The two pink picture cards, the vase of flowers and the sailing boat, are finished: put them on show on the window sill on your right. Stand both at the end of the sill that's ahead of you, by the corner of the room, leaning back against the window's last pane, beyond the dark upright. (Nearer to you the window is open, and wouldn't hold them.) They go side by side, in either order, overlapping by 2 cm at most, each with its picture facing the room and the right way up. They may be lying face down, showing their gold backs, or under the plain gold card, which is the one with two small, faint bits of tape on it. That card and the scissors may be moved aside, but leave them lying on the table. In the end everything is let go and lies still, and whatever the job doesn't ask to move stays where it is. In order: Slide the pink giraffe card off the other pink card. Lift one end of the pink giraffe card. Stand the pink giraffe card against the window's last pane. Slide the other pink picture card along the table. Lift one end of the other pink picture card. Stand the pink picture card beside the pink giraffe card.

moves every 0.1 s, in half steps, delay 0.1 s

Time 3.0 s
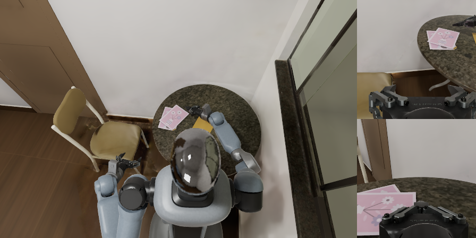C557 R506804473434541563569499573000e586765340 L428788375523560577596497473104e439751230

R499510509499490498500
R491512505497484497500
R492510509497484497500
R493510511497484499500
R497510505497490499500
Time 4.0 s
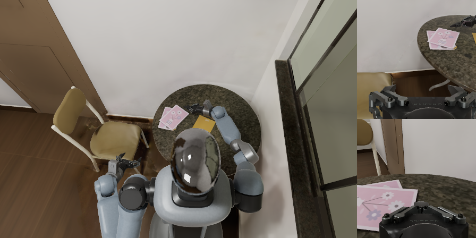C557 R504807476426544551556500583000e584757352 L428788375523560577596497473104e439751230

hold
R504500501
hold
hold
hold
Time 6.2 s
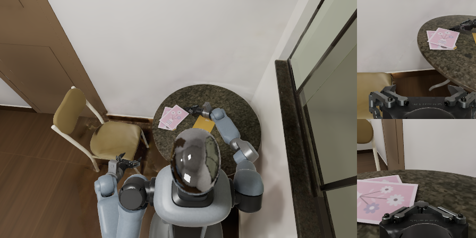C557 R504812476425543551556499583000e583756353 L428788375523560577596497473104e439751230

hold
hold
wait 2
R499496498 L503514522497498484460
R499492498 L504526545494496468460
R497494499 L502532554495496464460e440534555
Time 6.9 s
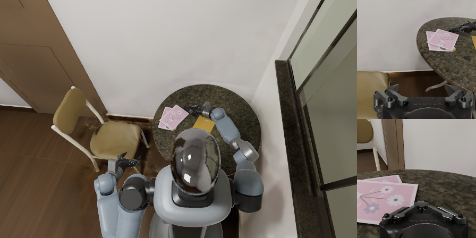C557 R504812476426543551556499583000e583756353 L428790378527559576596489474084e437753234

R497498499 L502534552495496464460e410502539
R493500490 L499540544491496465471
R486500483 L499538542491496465484
R471500469 L501532544490496463495e432498545
R457498457e515516476 L501534542491496465500e437498545
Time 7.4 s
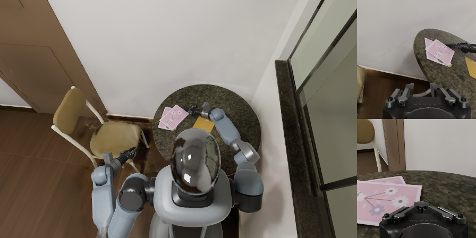C557 R502811474426544551556499583000e585757351 L430796391544550574587455479034e420758246

R451498453e514516477 L502534539491496465500
R454498456 L503534537491496465500
R461498462 L503528537493496464500
R464500465 L503528537492496463500e468506546
R469500470 L505528534492496463500e468504546
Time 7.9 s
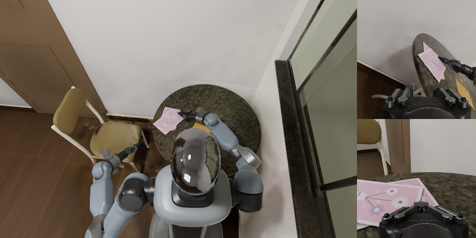C557 R492811464426544551556499583000e587761346 L432802400556539573570430484033e411760257

R472500471 L503528530491496465500
R473500473 L505526530491496465500
R475500474 L505522530493496464500e479504545
R475498474 L507522527493496464500e476500543
R473500475 L505524523491496465500
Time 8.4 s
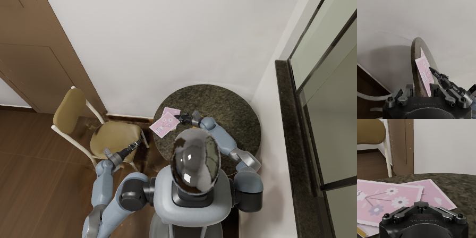C557 R486811458426544551556499583000e587764342 L435806409565522573541409491033e405762268

R473500475 L507522523491496465500
R473500475e501500497 L509518522493496464500
R473500475e504500499 L511518520493496464500e479496545
R476500478 L510518518491496465500e477494545
R484500482 L514516519494498481500
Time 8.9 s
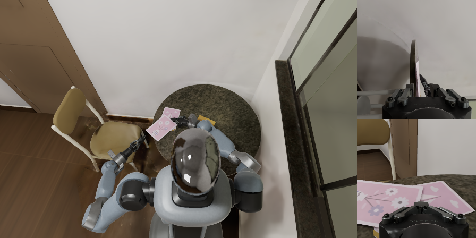C557 R479811452426543551556499583000e587765340 L438810415566502575505400498033e402763280

R487500485 L517510520
R489500491 L515500520e482490523
R491500492 L511500515e472482524
R491500492 L509504510
R492500494 L509502510
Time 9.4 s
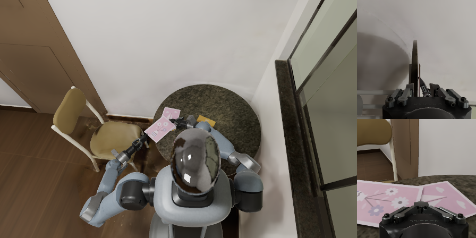C557 R477811450426543551556499583000e587766339 L442811420566500575500400500033e398761287

R492500496e504494507 L507502510e481486519
R494500494e504494507 L507500510e473480521
R499500496 L508502506
R499500498 L508502506
L504502505e489490512
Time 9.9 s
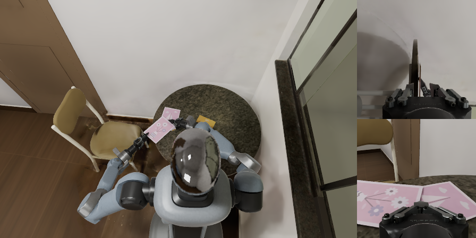C557 R476811449426543551556499583000e587765339 L444811422566500575500400500033e395759290

Le488490510
hold
hold
hold
L500500500500500500467
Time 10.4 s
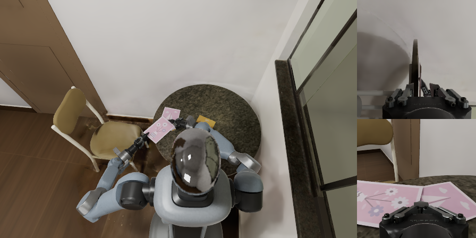C557 R476811449426543551556499583000e587765339 L444812422566500575500400500033e394758291

L500500500500500500467
L500500500500500500479e488488508
Le488488508
hold
hold
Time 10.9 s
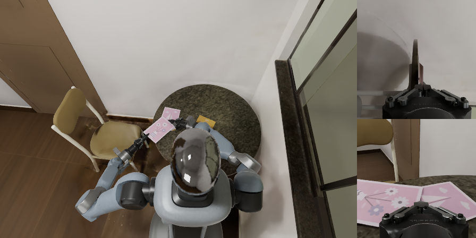C557 R476811448426543551556499583000e587765339 L444811422566500575500400500003e393757292

hold
hold
hold
hold
hold
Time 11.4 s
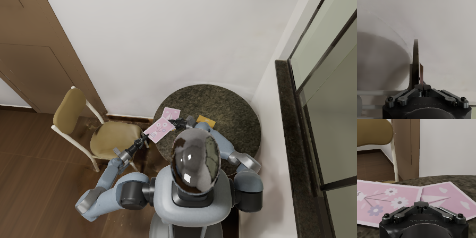C557 R476811448426543551556499583000e587765340 L444812422566500575500400500003e393757292

hold
R495476516492502502537 L501486502
R492452534487506506537 L500474500
R485430547488508510529 L502468499
R487450531492504509511 L506478498e477472505
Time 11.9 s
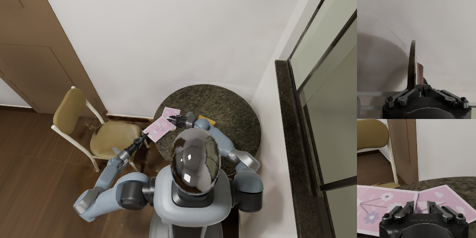C557 R475806452426545550558506581029e586764342 L444809423566500575500400500003e391755292

R519456521496504514500 L506458500508498498498e478474503
R547456515493504519500 L508432499517496495498
R555452501494506527500e542502474 L513426500522494489498
R542448487493508536500e535512459 L513434500522494489498
R533456466491508537500 L517444501522494491498
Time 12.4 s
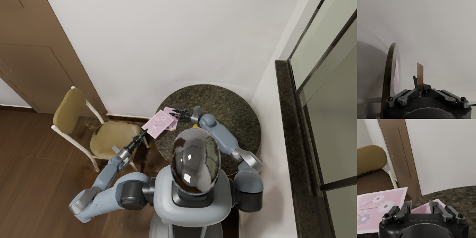C557 R481794456422536551559520578035e589763341 L444796423563489577496401489003e388751291

R532452462491508537500 L516450505522494491498
R530448457491506537500 L516458505518494490498
R530448455492506534500 L513462508517492493498
R517466474496504520500 L510476505511496496498
R514466472497504522500 L514478504511498494498
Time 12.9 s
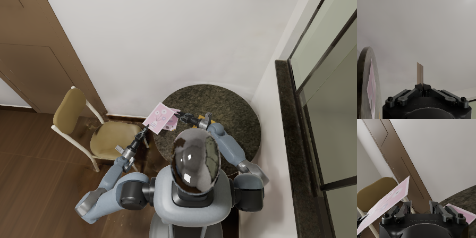C557 R490783446417514553553546571035e595769325 L447784424556470577490405471003e393757290

R519452462493506532500 L513474506515496493498
R519460454491506532500 L520476508515494493498
R514456460493506532500 L518478511515494493498
R511456463492508534500 L522478510517496493498
R507456464491508537500e469524436 L520480510517494493498
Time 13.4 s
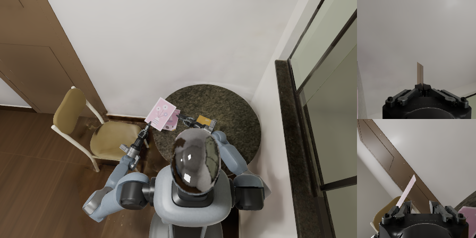C557 R494773435418495558541565564035e595773311 L452776426550456574485411457003e400763293

R503462470491506537500 L521482512515494493498
R502464480491508537500 L525486511515494493498
R496472493491508537500 L525486513515494493498
R488476502491508538500 L528490514515494493498
R481484519495506523500 L514494510510498497498
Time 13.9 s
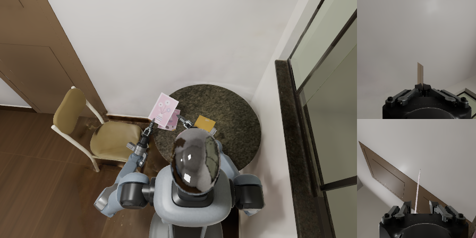C557 R493764430427474564520581555035e586778300 L458771429543442569482419443003e409770298

R477490526e491500532 L503502503
R479486528e509494541 L496504501e508504493
R481492521 Le510506491
R486496515
R488494514
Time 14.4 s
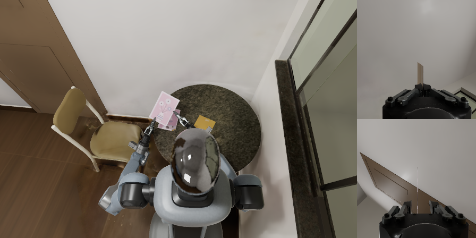C557 R488762434430471565515583553035e582779305 L459770430542440568482421441003e413772300

R489492512e510494524
R490492509e516492524
R492496509
R492498509
R493496511
